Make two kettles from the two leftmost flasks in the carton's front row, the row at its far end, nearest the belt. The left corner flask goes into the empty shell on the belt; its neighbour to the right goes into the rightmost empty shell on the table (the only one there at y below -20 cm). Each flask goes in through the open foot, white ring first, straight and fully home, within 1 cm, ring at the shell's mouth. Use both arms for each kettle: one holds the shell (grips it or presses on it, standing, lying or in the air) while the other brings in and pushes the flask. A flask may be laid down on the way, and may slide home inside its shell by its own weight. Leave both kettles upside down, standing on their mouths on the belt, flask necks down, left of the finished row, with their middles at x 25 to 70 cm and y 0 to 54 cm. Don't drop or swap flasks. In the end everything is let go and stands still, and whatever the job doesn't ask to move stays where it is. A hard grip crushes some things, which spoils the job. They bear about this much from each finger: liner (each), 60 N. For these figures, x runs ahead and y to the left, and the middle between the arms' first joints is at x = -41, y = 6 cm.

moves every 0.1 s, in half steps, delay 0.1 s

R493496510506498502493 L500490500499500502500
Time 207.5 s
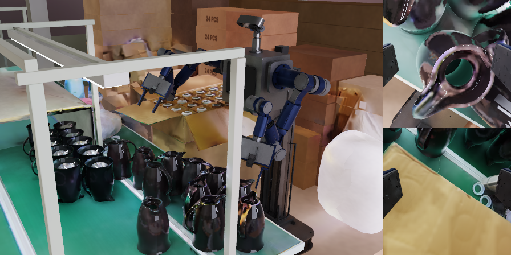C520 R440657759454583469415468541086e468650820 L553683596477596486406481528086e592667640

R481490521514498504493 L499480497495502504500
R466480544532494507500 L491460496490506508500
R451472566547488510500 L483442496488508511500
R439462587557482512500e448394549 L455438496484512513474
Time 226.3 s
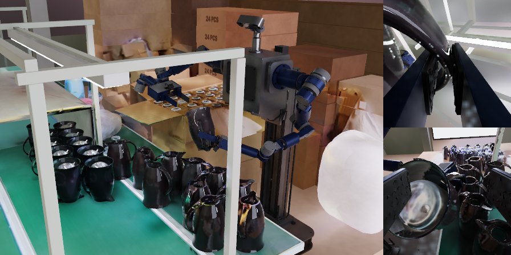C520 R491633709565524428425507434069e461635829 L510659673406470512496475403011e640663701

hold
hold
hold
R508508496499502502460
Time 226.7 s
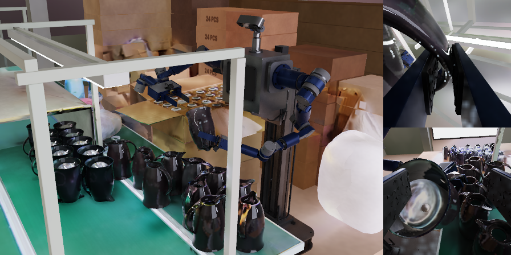C520 R491633709565524428425507434069e462635830 L510659673406470512495475403011e640663701

R516516491496502502460
R519524486493502503473
R521528483492504502486
R523528480493504503494
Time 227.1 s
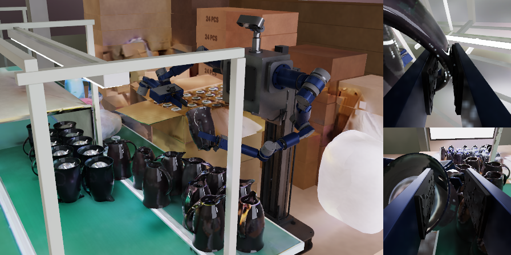C520 R494637707562522425423502436022e464638830 L510659673406470512495475403011e640663701

R521526476
R518524476497502501500
R518522476
R514516478
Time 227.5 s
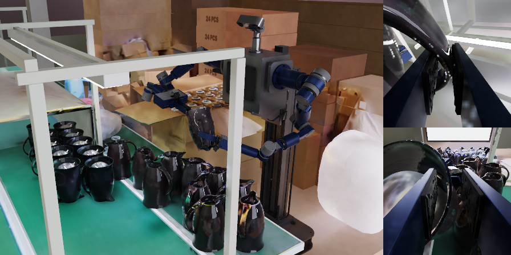C520 R498643702561522424422500437021e466643828 L510659673406469512495475403011e640663701

R511510483
R506506492500500500479
R501502498500500500479
R500500500500500500492
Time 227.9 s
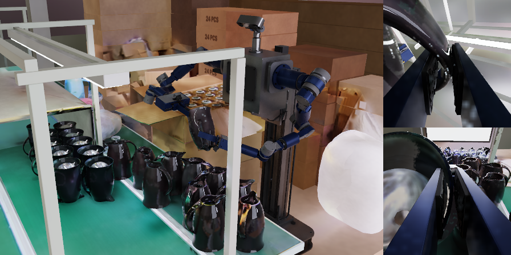C520 R500644699561521424422499437009e467645826 L510659673406470512495476403011e640663701

R500500500500500500492
R500500500501500498492
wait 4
L502500501500500500522
L502500501500500500522
L500500500498498499508
hold
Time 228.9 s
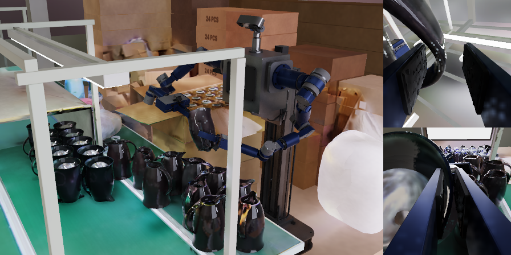C520 R500646700561522424422501437009e467645826 L510658673406469512495477403032e641663702

L513506499
L524510497
L547516495
L566524491
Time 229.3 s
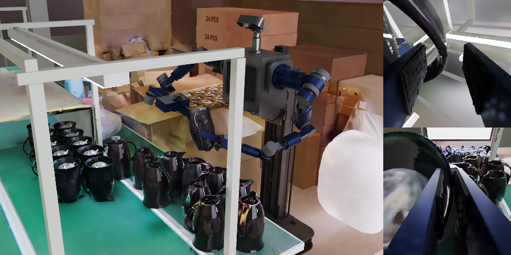C520 R500646700561522424422501437009e467644826 L515659673406468512495477403032e644662702

R496496495502502501492 L548516486491500499500
R494492491504504501492 L524506482482502498500
R487484479510512499492 L496488471460502495500
R481478471516518501492 L469472460441502492500
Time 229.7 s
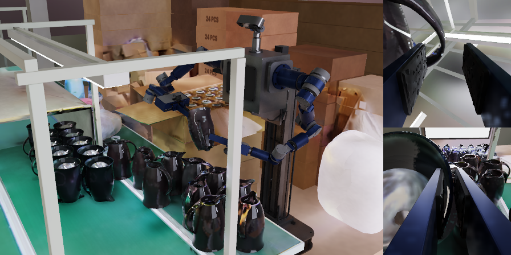C520 R498644697558526423419504441009e465642825 L521661668405473518494462408032e647664696

R477472466519520501492 L458460458432504490538
R476468464519520501492 L456450458429506491538
R476468464518520502492 L452444461426504489515
R475468462519520503492 L452438468425504486500
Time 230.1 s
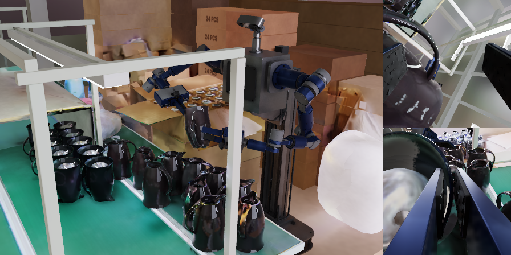C520 R493638690545538419411512456008e458632819 L512650660405494531485422440069e636672680

R475466462521520502492 L450422474427504487500
R476466464519522501492 L448416480428504488500
R475466462519522503492 L455410484427506487500
R475466462519520503492e485452432 L463410487428506485500
